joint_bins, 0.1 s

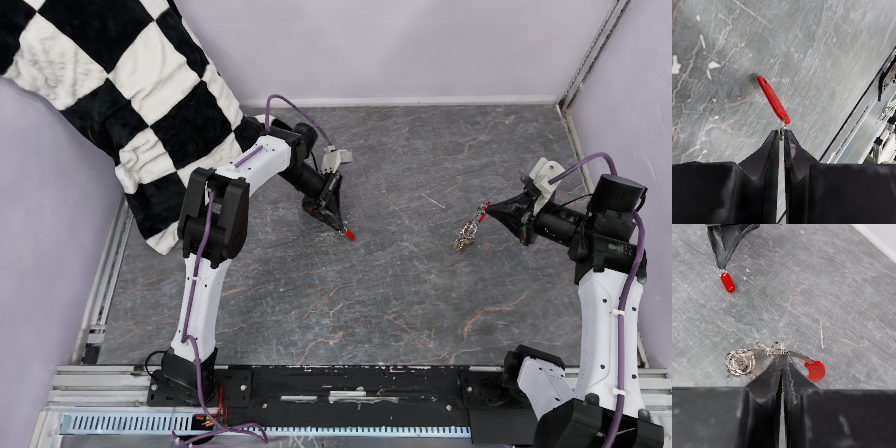R joints -19 54 50 -35 -64 -43, 264 -243 253, 61 75 -26, 79 -60 12, 1. L joints -22 134 106 -59 47 4, 348 35 57, -24 -70 -68, -36 -59 73, 3. Camera -164 9 963, 49 3 -87, 1 -100 -3

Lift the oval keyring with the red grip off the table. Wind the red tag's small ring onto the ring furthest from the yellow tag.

128 128 128 128 128 128 0 128 128 128 128 128 128 0
